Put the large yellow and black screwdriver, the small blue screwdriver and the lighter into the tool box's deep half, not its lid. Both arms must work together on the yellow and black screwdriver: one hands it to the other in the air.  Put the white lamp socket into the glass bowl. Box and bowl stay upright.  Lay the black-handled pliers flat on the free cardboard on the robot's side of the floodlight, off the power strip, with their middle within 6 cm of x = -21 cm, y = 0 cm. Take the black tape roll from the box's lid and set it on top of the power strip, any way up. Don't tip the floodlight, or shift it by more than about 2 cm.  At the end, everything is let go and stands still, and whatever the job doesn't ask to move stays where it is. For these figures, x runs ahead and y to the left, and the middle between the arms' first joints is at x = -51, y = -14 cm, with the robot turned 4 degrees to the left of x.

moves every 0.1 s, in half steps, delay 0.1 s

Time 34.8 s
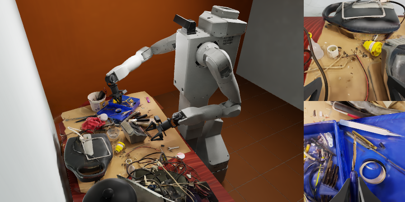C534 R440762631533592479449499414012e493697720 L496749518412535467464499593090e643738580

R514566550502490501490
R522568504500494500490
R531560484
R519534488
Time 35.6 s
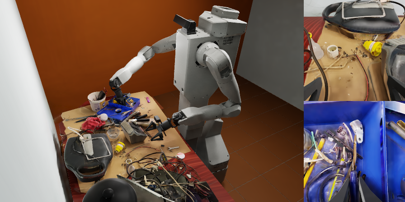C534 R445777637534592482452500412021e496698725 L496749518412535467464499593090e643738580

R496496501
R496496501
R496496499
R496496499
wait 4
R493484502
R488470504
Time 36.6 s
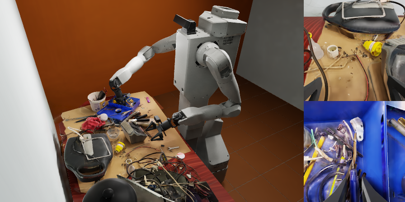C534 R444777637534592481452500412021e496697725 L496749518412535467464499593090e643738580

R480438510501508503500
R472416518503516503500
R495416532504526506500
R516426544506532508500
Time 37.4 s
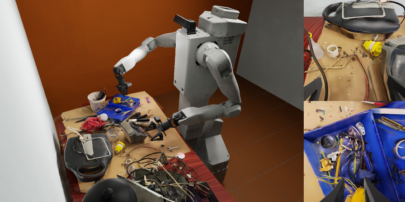C534 R451755648520595475428498431029e505682744 L496749518412535467464499593090e643738580

R585506554506524500507
R580506556508524501505
R582504557508522501507
R584504556508522501505
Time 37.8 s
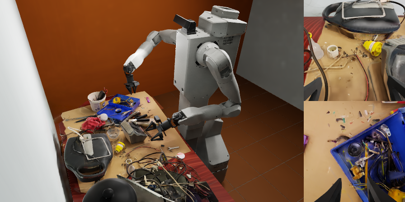C534 R466756656514596475417498444037e515670756 L496749518412535467464499593090e643738580

R586504556506524500507
R588506557507524498505
R589508560509526499507
R587508559509526499505
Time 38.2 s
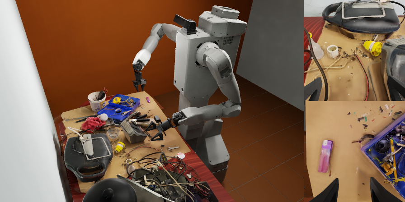C534 R481756665507597475408497460045e523657763 L496749518412535467464499593090e643738580

R574536543509528499505
R558564529511530500500
R535574502505518498500
R526570488502506494500
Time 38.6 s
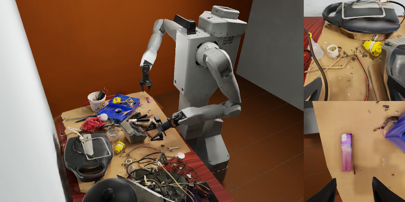C534 R493766671503598480403499477049e527652766 L496749518412535467464499593090e643738580

R508546490
R504524495
R504510501
R504506506
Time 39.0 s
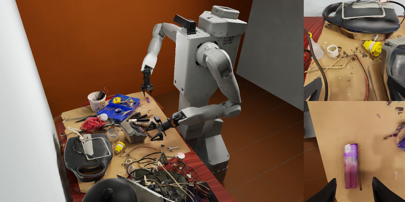C534 R493771669503598479402499478049e525659764 L496749518412535467464499593090e643738580

R505506504
R505504504
R505504504
R504504506
R503504503
R501502503
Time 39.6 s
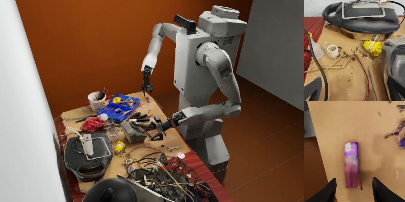C534 R493772669504598480402499478049e526659764 L496749518412535467464499593090e643738580

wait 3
R503508499
R505514498
R506528496
R507536492
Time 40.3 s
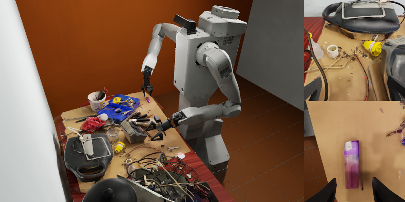C534 R493774670503598480402499478049e525660764 L496749518412535467464499593090e643738580

R506536489
R506530489
R503518492
R500510494
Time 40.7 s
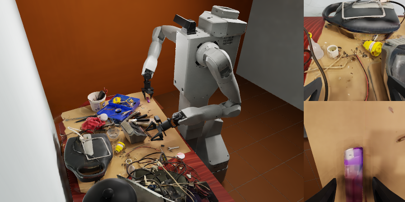C534 R494780669504598480402499478049e525665763 L496749518412535467464499593090e643738580

R499504496498502499460
R499502497498502499460
R501500498500500500466
R501500498500500500477
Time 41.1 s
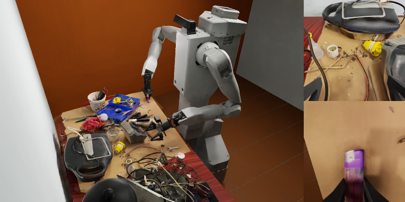C534 R494781669503598480402499479023e525666762 L496749518412535467464499593090e643738580

R501500498500500500477
R501500498500500500477
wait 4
R500486500
R501474504
R497440509500494500490
R489414517499490502490
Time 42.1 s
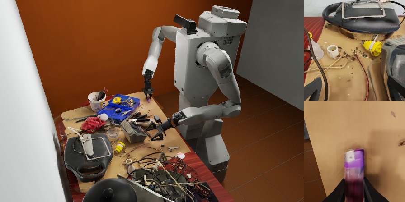C534 R496777669506598480403501478023e525662763 L496749518412535467464499593090e643738580

R459398507499484504490
R442400496501478503490
R418428473501476504490
R411454457496478505490
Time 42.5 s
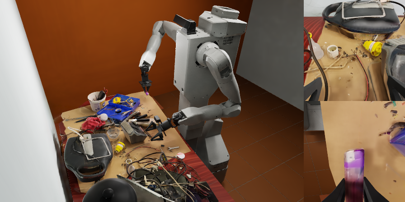C534 R487758669508598483407501464023e524656764 L496749518412535467464499593090e643738580

R408482448497482503490
R410494449497482501490
R408496443497484501490
R405494445497484503490
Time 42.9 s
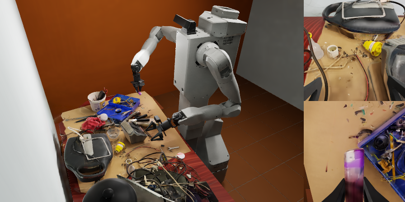C534 R470757660511598483412502452023e517669757 L496749518412535467464499593090e643738580

R408506443497482503490e457584442
R411518445497480501490e458586434
R447560453498480499490
R477594464499480497490
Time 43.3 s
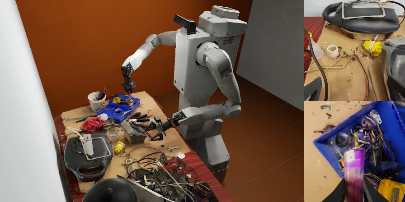C534 R453761651510598484419498441023e509683747 L496749518412535467464499593090e643738580

R501584475499488497490
R504562484
R501534496
R497520501
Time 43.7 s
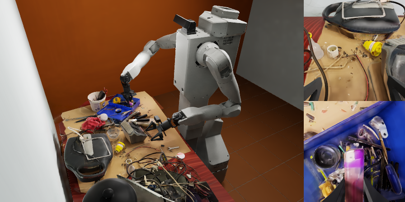C534 R454775647513598484423500437023e508691741 L496749518412535467464499593090e643738580

R497506501500500500514
R497502501499500502513
R499500502499498502512
hold
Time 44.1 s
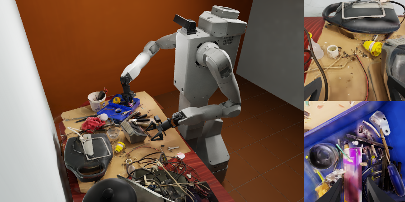C534 R454776647512598484422499437035e508692741 L496749518412535467464499593090e643738580

R499498504
hold
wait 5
R497490501 L493496495500504500500
R497480503 L489490490500508500500
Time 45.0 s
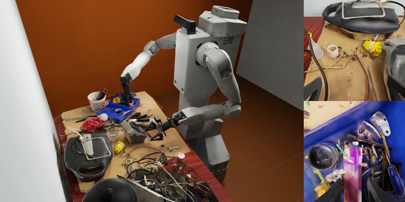C534 R454776647512598484423499436035e508691741 L496748519412535468465499594090e642739578

R493454508502498501500 L476478477501516498500
R488430510502494501500 L469472461499522496500
R484412503501480504500 L459464454498526495491
R485408495502468507500 L456460452498528493491
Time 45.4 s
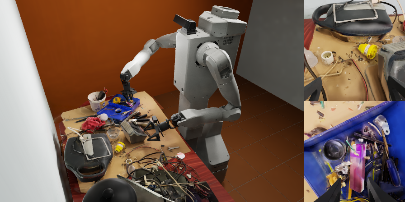C534 R454765649514598486428500431035e507688742 L490744514409538482480498598085e638741565

R495420477504464508500 L456462457497526490492
R503432463504464508500 L461464456497524490500
R513450439500464506507 L465472462497524490500
R522466427501462504507 L467478463498524489500e467478380
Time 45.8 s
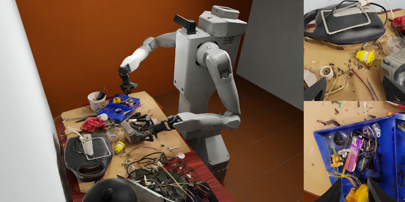C534 R454751644512599493448500415038e502686740 L482738508410544500499498600077e630740542

R530482417501464504507 L471482462496522488495e470472383
R530486411500466506500 L474482467497522486495
R532492412500468506506 L473488473497520486495
R529494413499470504505 L475490476497520486500
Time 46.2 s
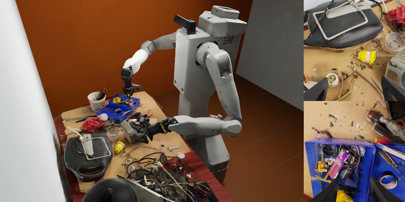C534 R461750629509600498470500405046e496691730 L477735501416553512514499599072e624735522

R528494416499472504506 L478496479497520486500e474452401
R527492418498472506500e458506440 L480496480495520485500e474446401
R526494420500472506506e456496440 L482496472493520485500
R520486420498472506500 L481494470491518484500
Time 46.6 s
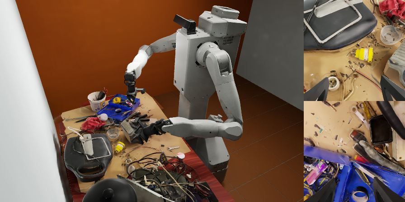C534 R468752615508600501490502401053e490695719 L473735499425561524529498596070e618727505

R515482418497472508505 L482498472491518484494
R522490421498472506500 L482502479493520485494e464436421
R530500423499472504506e460492433 L483504475491516484500e467436426
R527500425499472504505e456482433 L487500472491516484500
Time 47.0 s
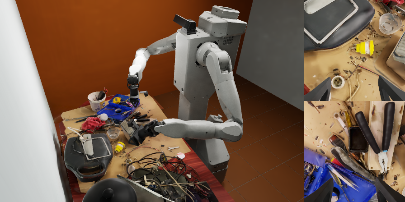C534 R474751600505600501510500400059e484697707 L470737497437571531542497591064e611716491

R512508430497468508505 L487494472490514488500
R504518436497468509500 L485500476488514487500
R507546462498476506500 L489506483490514486500
R511568487499484502500e495500485 L488506485490514486500
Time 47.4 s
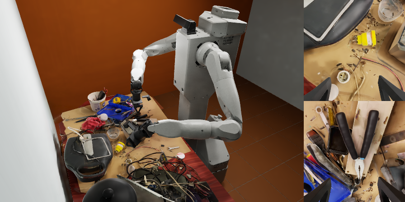C534 R476755588499600499531500405063e480696698 L469739494448579533551498586064e605707482

R502558501500494500500e495494496 L487502483490514488500e463456468
R489536507 L488504481487514489500e462456469
R482508496 L487504476485514488500
R493506495 L487504478486514486500
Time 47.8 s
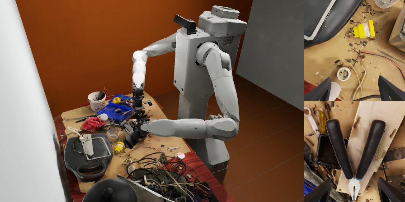C534 R477764589499600500534500406063e480697696 L468742492461586531560499580064e597700477

R497504497 L486510485486516485495
R496502499 L486514485484518486495
Re491486497 L486518485478520484500
Re491486497 L487522489477522481500
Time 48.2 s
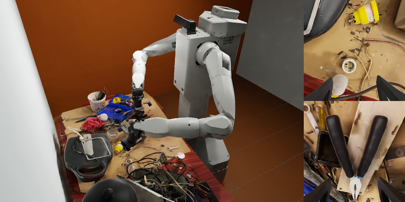C534 R477765589499600499534500406063e480697696 L467747489477594524570499572060e588695475

R494496498 L486530493474524478500
R493494495 L484536492469526478500
L486540493467528480500
L489544496465528479500
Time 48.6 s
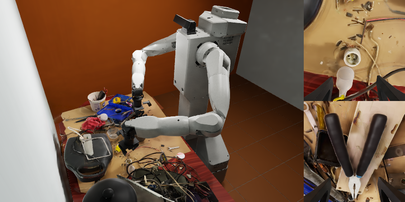C534 R476765588499600499534500406063e479696696 L467757487497600505582500557060e577693476

L490552499477518487500
L491556501489508494500
L499544502
Re494490500 L507532498
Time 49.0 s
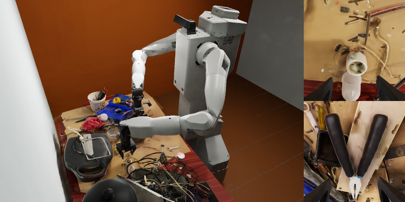C534 R476765588499600500534500406063e479695696 L465766488503600495587500550060e570693479

Re494490500 L505514498
L501506498
hold
hold
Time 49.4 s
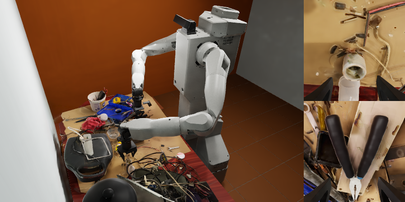C534 R476765589499600500534500406063e478694696 L466768487504600494586499550060e570694479

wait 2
R499506497 L501508498
R499514496500504500500 L501514498
R501526496 L501526498
R501536496 L504538501
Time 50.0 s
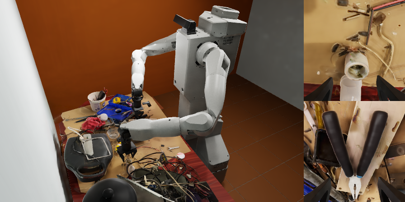C534 R475766587498600499532500405063e478695695 L465770485503600494586500550060e570695480

R506540500 L504540506
R509538503 L504534506
R508524501 L503522503
R506514500 L501514503
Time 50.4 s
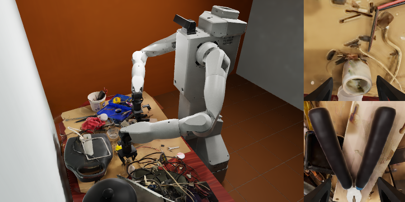C534 R475773588499600500531500405063e479697694 L466776485504600494586500550060e569697481

R504508499501500498460e510514501 L501506503502500501460
R504506501501500498460e510512501 L501504504502500501460
R507508505501500498460 L501502503500500500460
R508504501500500500460 L501502504500500500462
